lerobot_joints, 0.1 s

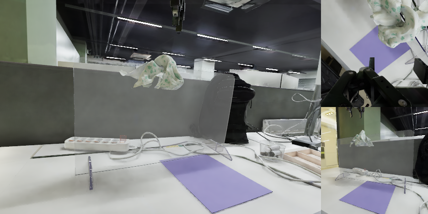R joints -12 -4 19 -98 -2 97 134, 551 65 526, 6 -5 -100, 80 -60 8, 64. Camera 53 317 310, 92 -39 -10, -38 -92 6
{"j1.pos": -11.8, "j2.pos": -4.0, "j3.pos": 19.0, "j4.pos": -97.8, "j5.pos": -2.0, "j6.pos": 97.3, "j7.pos": 133.8, "grip.pos": 72}

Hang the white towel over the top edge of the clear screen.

{"j1.pos": -11.9, "j2.pos": -4.5, "j3.pos": 18.8, "j4.pos": -98.2, "j5.pos": -0.3, "j6.pos": 96.5, "j7.pos": 133.8, "grip.pos": 72}
